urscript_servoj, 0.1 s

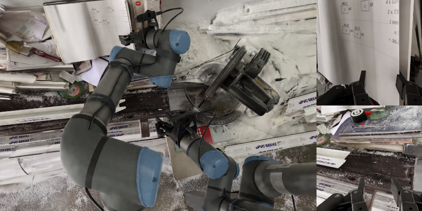R joints -24 -86 -155 14 60 40, 397 -56 153, 69 36 -63, 31 -93 -19, 40. L joints -114 -131 -77 -39 138 -34, 748 50 185, 55 57 -62, 46 -82 -34, 44. Camera 178 51 1021, 29 -11 -95, -14 -99 7
servoj([-0.4116, -1.4929, -2.7043, 0.2517, 1.0532, 0.7066]) # right
rq_move(138) # right
servoj([-1.9856, -2.2891, -1.3359, -0.6734, 2.4059, -0.5978]) # left
rq_move(128) # left

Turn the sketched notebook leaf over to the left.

rq_move(139) # right
servoj([-1.9768, -2.2373, -1.4108, -0.6246, 2.4093, -0.6041]) # left
rq_move(126) # left
